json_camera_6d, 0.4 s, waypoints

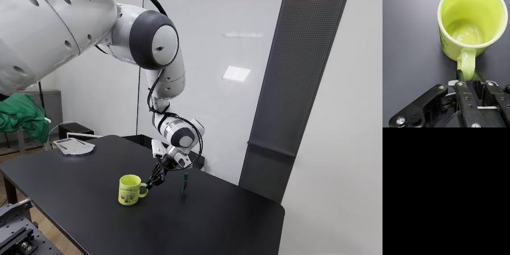R -183 251 814, -63 77 10, -24 -31 92, 17. Camera 573, 13 -95 -29
{"arm": {"position": [-0.183, 0.251, 0.814], "rotation": [-0.735, -0.560, -0.383, -0.239, -0.315, 0.919], "gripper": 0.017}}

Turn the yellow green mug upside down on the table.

{"arm": {"position": [-0.188, 0.260, 0.817], "rotation": [-0.737, -0.558, -0.382, -0.235, -0.318, 0.919], "gripper": 0.000}}
